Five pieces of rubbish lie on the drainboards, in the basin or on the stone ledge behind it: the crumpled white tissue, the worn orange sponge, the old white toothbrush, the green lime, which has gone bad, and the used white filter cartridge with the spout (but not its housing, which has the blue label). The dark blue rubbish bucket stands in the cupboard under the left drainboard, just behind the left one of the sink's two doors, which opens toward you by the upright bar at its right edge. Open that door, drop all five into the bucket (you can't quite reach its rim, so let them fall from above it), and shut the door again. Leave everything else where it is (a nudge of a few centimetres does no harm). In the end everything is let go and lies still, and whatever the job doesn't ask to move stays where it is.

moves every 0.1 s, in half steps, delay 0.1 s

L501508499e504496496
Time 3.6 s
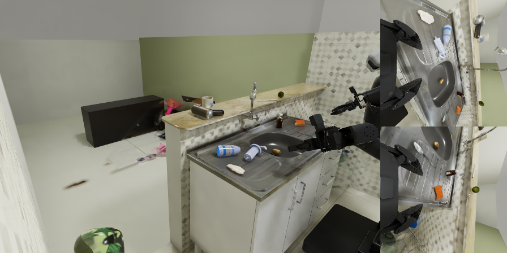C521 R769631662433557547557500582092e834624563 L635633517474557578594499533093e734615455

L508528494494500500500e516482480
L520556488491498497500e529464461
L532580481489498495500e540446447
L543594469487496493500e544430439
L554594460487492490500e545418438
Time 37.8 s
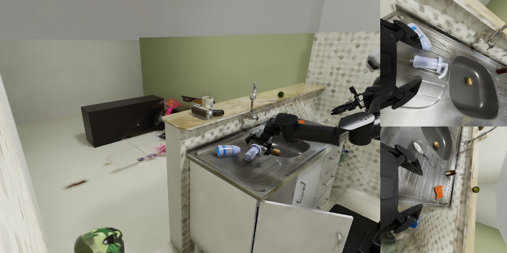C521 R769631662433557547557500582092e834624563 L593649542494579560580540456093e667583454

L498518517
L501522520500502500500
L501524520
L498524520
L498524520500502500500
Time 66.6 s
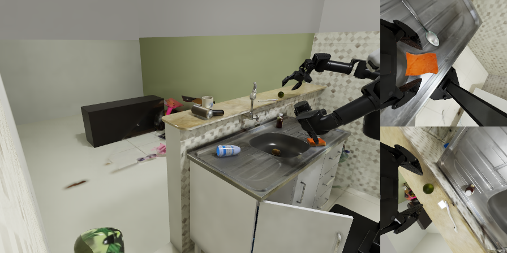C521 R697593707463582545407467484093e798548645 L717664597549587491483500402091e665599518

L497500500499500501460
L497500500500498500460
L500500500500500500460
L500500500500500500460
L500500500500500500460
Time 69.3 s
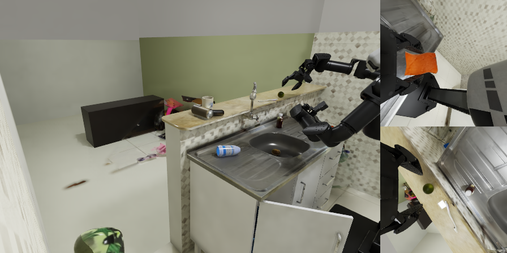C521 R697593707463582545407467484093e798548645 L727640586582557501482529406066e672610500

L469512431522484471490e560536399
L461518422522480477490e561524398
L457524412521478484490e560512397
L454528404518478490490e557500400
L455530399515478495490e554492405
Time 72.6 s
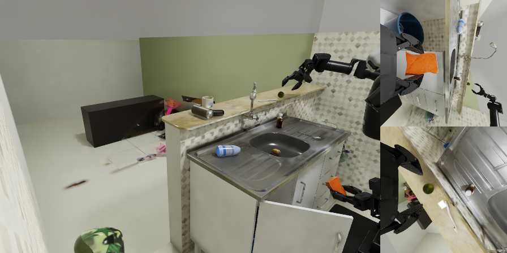C521 R697593707463582545407467484093e798548645 L684678491468520593593490534066e742600441

L401584544500472486490e460558542
L374602557500466483490e448572558
L356618567498460482490e433578574
L346624578495458479490e420576587
L345624582491460478490e413568597
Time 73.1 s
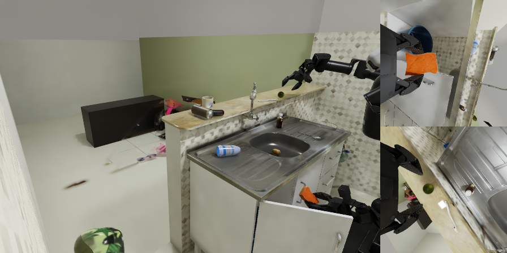C521 R697593707463582545407467484093e798548645 L655703502445529578576478561066e730614454

L347614583487460479490e406556604
L352602580485462481490e402542609
L366584574483466481490e404528607
L380564562481470482490e412512598
L397540554483476486490e422500585
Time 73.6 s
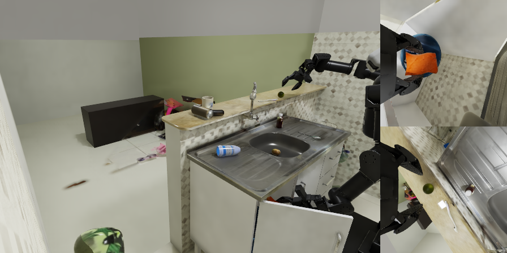C521 R697593707463582545407467484093e798548645 L620731518430551550545477587066e709625478

L418526540484480488490e435494571
L440514528487484490490e455492551
L464504518491492495490e472494529
L485500507e488496513
L496500502
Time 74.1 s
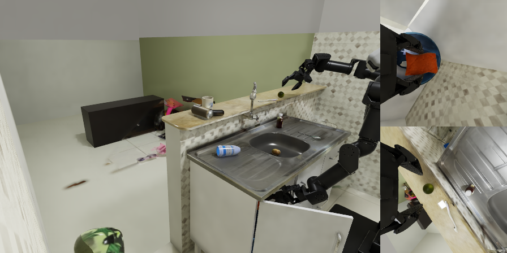C521 R697593707463582545407467484093e798548645 L604736525429562533530484594066e696625492

hold
hold
hold
L500500500500500500528
L500500500500500500528
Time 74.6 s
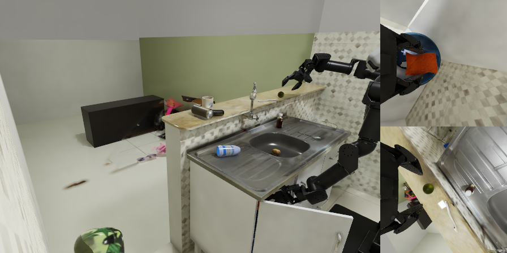C521 R697593707463582545407467484093e798548645 L604736525429562533530485594066e696625492

L500500500500500500525
L500500500500500500513
hold
hold
hold
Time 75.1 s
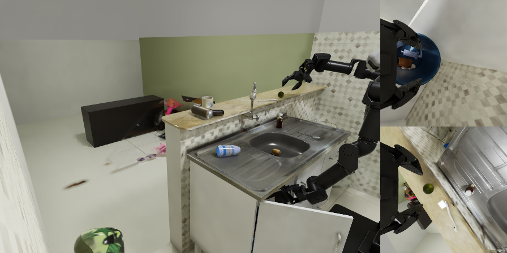C521 R697593707463582545407467484093e798548645 L604736525429562533530485594093e696625492

hold
hold
hold
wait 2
R496522518500500500492
R492544537500500500492
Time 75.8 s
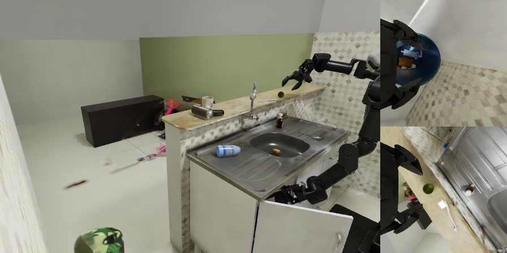C521 R697593707463581545407466484092e797548644 L604736525429562533530485594093e696625492

R488564541499502499493
R481568537
R479556527
R491538519
R497524511
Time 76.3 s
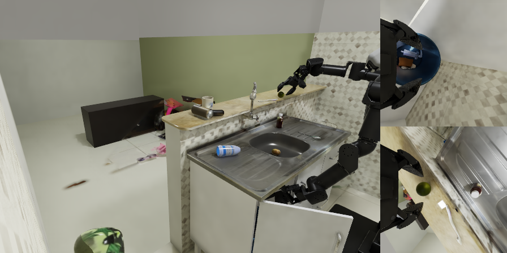C521 R692605715463581544407466484085e787551642 L604736525429562533530485594093e696625492

R500514506500502500460
R501508501500500500460
R503504500500500500460
R503502500501500499460
R504504501501500499460
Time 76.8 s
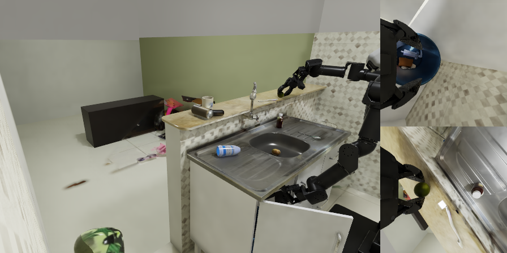C521 R692607716463581545407466485047e785551642 L604736525429562533530485594093e696625492

R504504501499500499460
R503504503499500499460
R503504503501502499460
R501482501
R501460499
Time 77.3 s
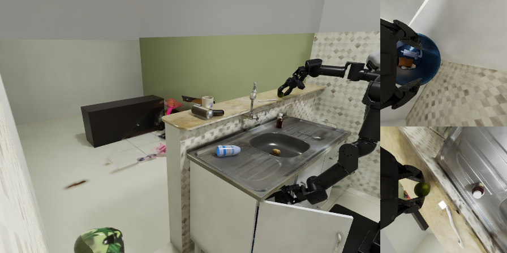C521 R692607717463581545407467485046e785550642 L604736525429562533530485594093e696625492

R500414500
R493378502
R490410502
R492460503
R497496500
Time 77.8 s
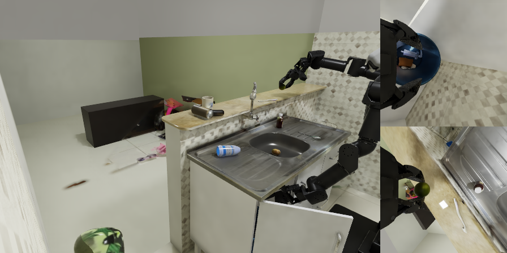C521 R692590717464581546407467485046e783543640 L604736525429562533530485594093e696625492

R496496499
R494496497
R494496497
R497496497
R499496499
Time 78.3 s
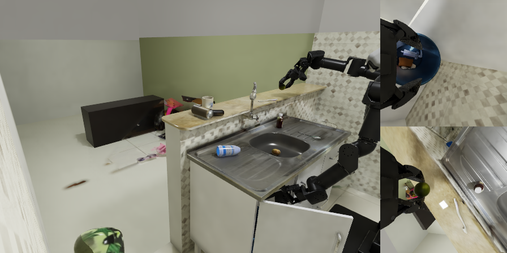C521 R692590717464581546407467485046e783543640 L604736525429562533530485594093e696625492

hold
hold
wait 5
R496504493500492500490e501502501
R487518473503476503490e519512509
R479536447506456506490e544524517
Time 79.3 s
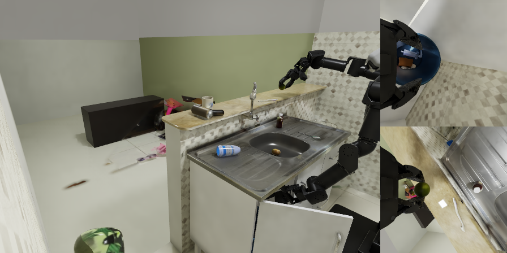C521 R691590715461581544408466480046e784544641 L604736525429562533530485594093e696625492

R484554413506438503490e560534521
R499556388506432503490e568538521
R518552376504432501490e577538518
R538550382504438498490e574532512
R543540403503452497490e560526507
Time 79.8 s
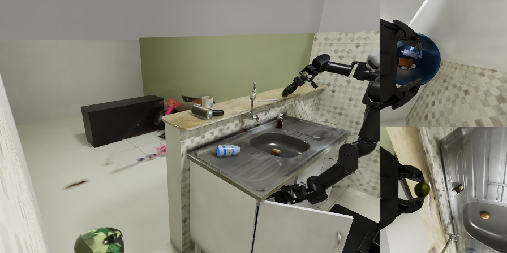C521 R691602691441578520433467433046e798551645 L604736525429562533530485594093e696625492

R534526438500472497490e538516503
R513512474499488499490e516508501
R503504494
hold
hold
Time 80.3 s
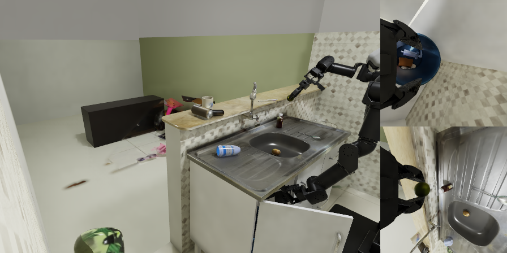C521 R696606681439579510446468422046e806554646 L604736525429562533530485594093e696625492

hold
hold
hold
R489560468500492497490e499524499
R472684382498472490490e491572495
R473778279493452487490e488610486
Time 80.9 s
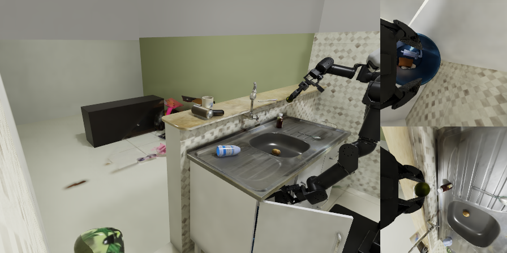C521 R694613677439578509449469420046e806557645 L604736525429562533530485594093e696625492

R493696325490464490490e494578489
R509616371491476495490e500550489
R497538453499490501490e501520496
R506528464496494499490
hold
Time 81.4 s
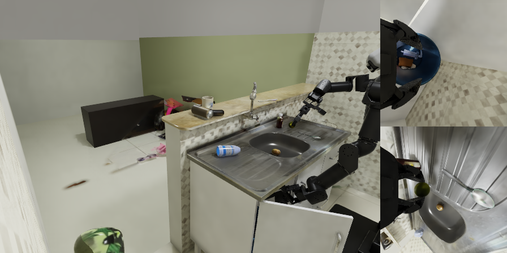C521 R691649645443581490467466412046e804572643 L604736525429562533530485594093e696625492

hold
hold
R501504501
R501510501
R503512500501500499490
R501514499
